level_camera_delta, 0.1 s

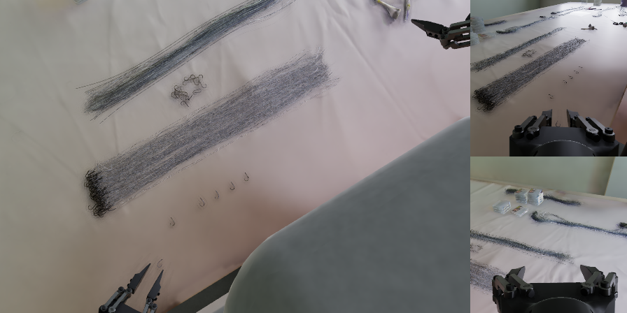R 307 865 401, -65 58 50, 60 -1 80, 89. L -142 1045 -22, 39 48 79, 90 0 -44, 25. Camera 1091, 0 98 17, 100 0 0

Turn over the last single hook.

L498513499500500500501
